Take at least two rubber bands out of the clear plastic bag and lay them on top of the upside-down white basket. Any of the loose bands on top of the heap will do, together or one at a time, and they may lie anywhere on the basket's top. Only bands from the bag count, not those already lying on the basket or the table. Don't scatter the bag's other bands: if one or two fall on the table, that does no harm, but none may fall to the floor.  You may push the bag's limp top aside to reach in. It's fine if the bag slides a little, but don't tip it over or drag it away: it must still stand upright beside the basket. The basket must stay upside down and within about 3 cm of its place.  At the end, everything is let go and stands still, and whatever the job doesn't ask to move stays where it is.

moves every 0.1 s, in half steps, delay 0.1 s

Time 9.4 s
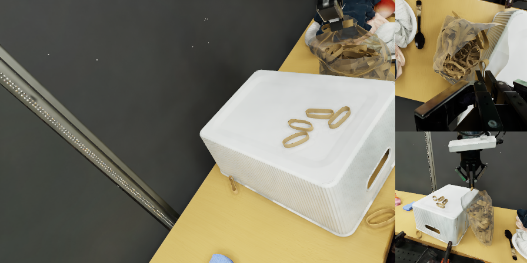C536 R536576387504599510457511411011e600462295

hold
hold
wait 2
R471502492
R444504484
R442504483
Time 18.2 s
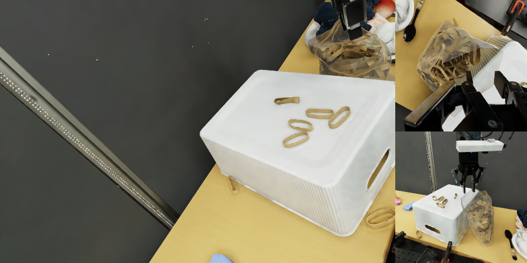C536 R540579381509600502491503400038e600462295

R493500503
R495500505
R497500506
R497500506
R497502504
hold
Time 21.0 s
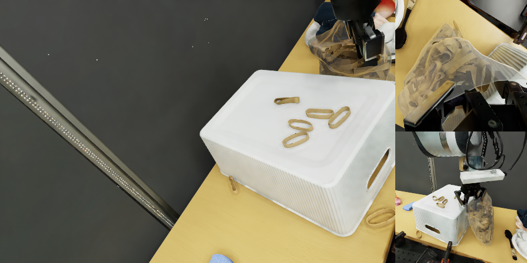C536 R546600382507600503492503400038e595464302

R511506496
R508504497
R505502497
hold
hold
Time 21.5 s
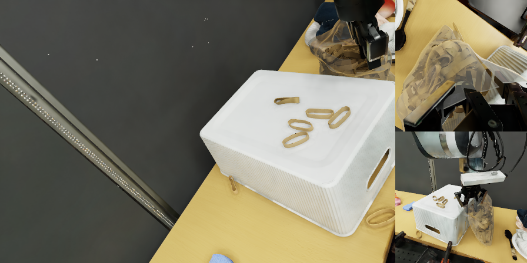C536 R547601382508600503493503400038e595464302

hold
hold
hold
hold
R500498500500502500462
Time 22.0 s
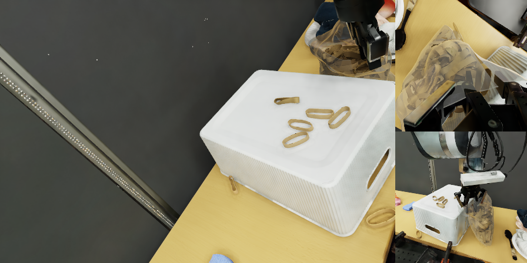C536 R547601382508600503494504400038e595464302

R500498500500502500462
R500498500500502500465
R500498500500502500476
R500496500500502500480
R500494500500502500480
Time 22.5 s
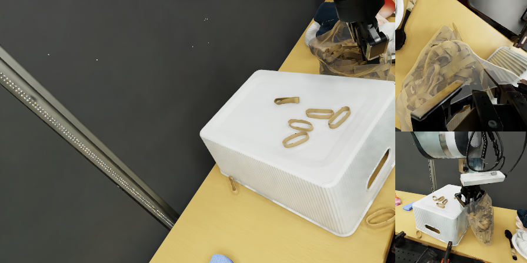C536 R547601382508600503494503400020e596464302

R496470499500502500480
R492444499
R482412495
R471388492
R459376490
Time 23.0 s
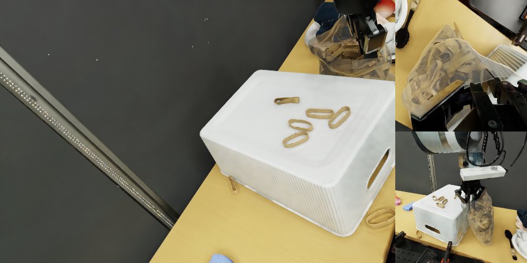C536 R546593382507600504494504400020e598463299

R453374489
R463410489
R477448493
R487480494
R493496495496502497490
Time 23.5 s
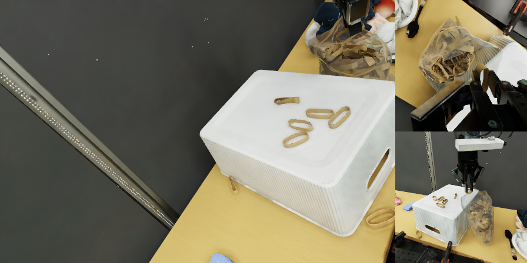C536 R541578381507600505494506400020e602461292

R492498497
R492498497
R492498499
R494498501
R495500505
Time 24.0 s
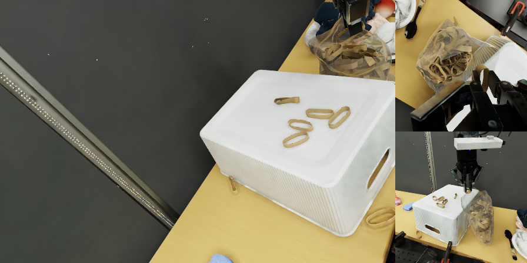C536 R540577380508600504494505400020e602461292

R497502506
R499504504
hold
hold
hold
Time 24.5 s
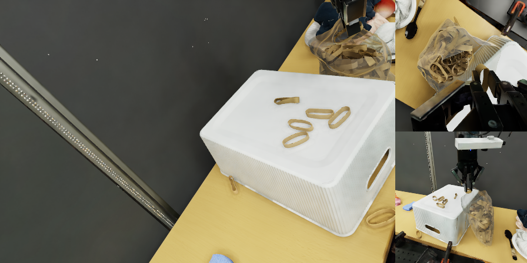C536 R540578381509600504493504400020e601461293

hold
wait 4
R471500494
R441500487
R437502487
R423506487
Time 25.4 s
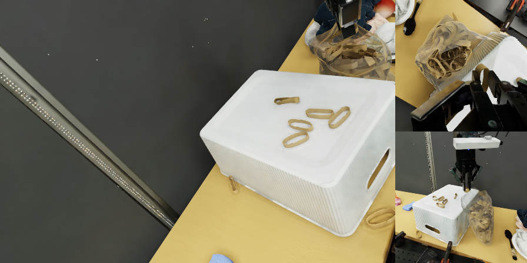C536 R535577379507600504494504400020e600462294

R415510485
R407512484
R429512490
R429516490
R425518491
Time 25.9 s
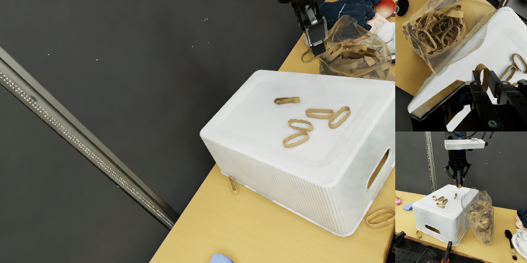C536 R521578376507600504494504400020e594463297

R415518489
R405526486
R401532483
R403538486
R405542488
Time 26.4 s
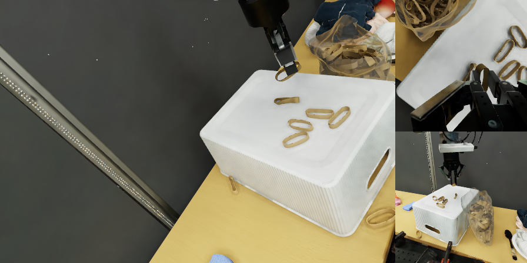C536 R505581372506600504494504400020e586467302

R408544491
R416542494
R438534497
R451534501
R465534503503502494490
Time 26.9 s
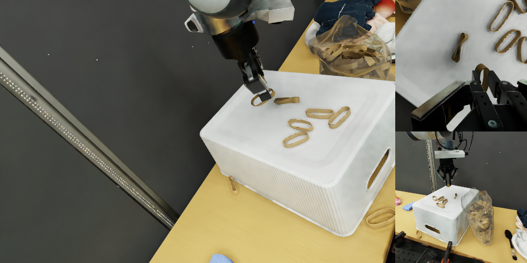C536 R490588369506600502493502400020e577472307

R471534504503502494490
R477530503503500494490
R485528504503500494490
R491526505505500495490
R497526508505500495490
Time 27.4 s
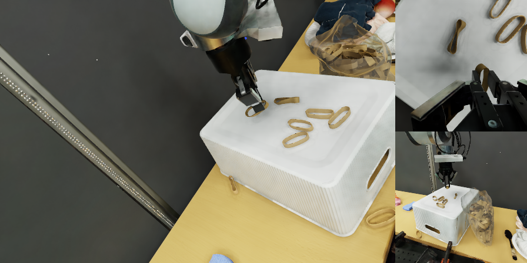C536 R486593369507600501493501400020e573475309

R497526506505500497490
R497526508507500497490
R497526508507500497490
R495520509506500499490
R494516511508498499490
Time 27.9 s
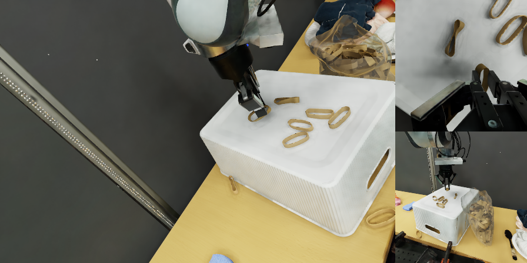C536 R487596368508600500492500400019e572477310

R494512511508498499490
R494510511508498499490
R494508511508498499490
R494508511508498499490
R495508507506500499490
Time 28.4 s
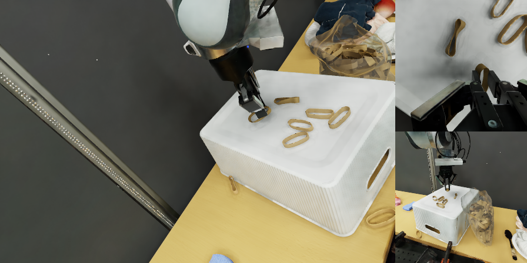C536 R487596369508600501493502400019e571477310

R497506506
R499504504
R501500504
R501498504
hold
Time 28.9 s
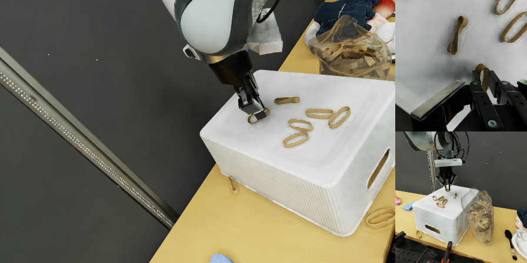C536 R486597370508600503493504400019e571478310

hold
hold
hold
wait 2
R502500498500500500518
R502500498500500500518
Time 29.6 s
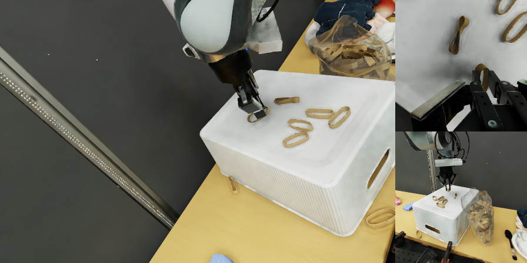C536 R486597370508600503493504400019e571478310

R502498498500500500518
R502496498500500500510
R502472498
R502448498
R503414496
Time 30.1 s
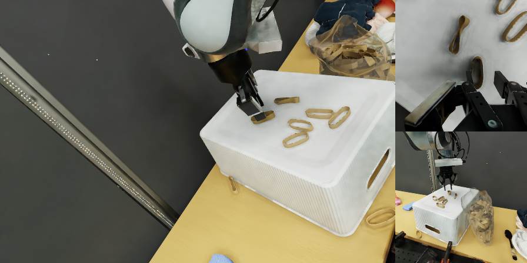C536 R485596371508600504493504400038e571477309

R507388493
R510384489
R510390487
R510426485
R510458485
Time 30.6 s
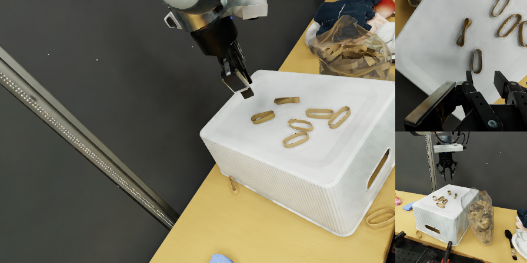C536 R485578372508600506492506401038e575473307

R508484485494498499500
R508496485494498497500
R508498485494498499500
R506498485494498499500
R504496486494498499500
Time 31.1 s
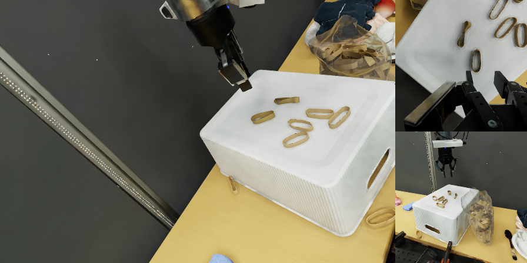C536 R486576371508600505492506401038e576472306

R504496488
R503496494
R502494500
R502494502
R502496502
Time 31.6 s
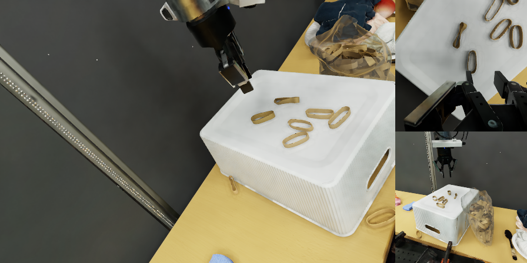C536 R486576370509600503492504400038e576472305

hold
hold
hold
hold
hold
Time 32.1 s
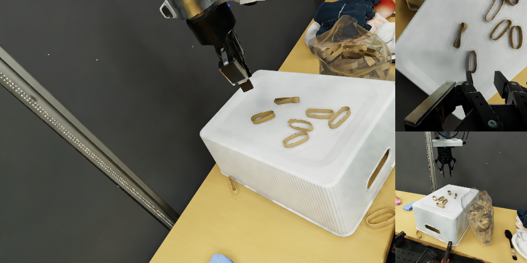C536 R486576370508600503493504400038e577472305

hold
hold
hold
hold
hold
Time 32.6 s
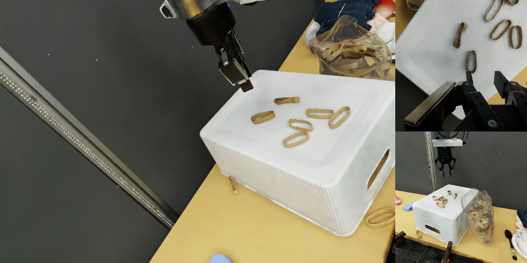C536 R486576370508600503493504400038e577472305

hold
hold
hold
hold
hold
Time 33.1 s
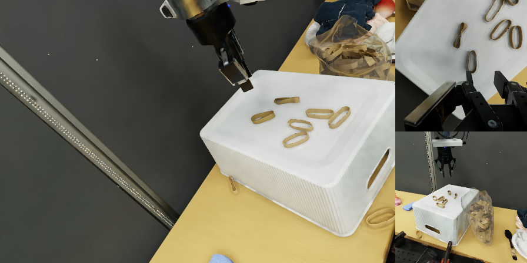C536 R486576370508600503493504400038e577472305

done
